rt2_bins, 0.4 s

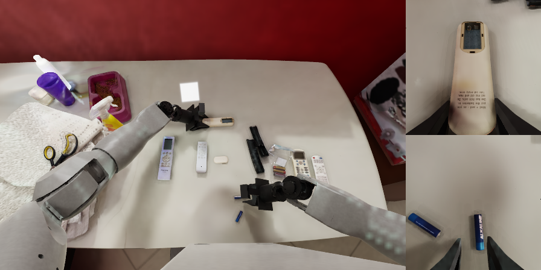R 272 -98 42, 0 57 -82, 100 0 0, 26. L 609 42 12, 7 -82 -57, -100 -4 -5, 44. Base. Head 0 65. Camera 161 58 810, 43 0 -90, 0 -100 0

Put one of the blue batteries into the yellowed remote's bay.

0 126 128 115 129 132 140 183 128 128 128 128 128 128 255 128 128 128 128 128
